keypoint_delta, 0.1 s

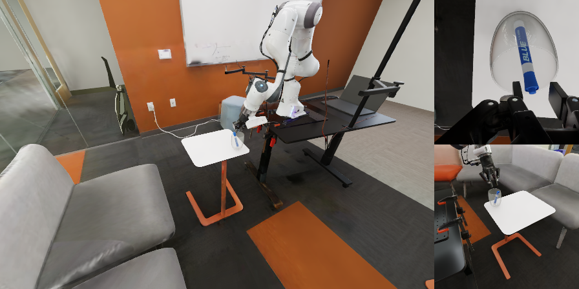R 140 533 933, -21 91 35, -86 0 -51, 34. Camera 691, 0 57 82, 100 0 0

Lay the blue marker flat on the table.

R515504512475504488498504472
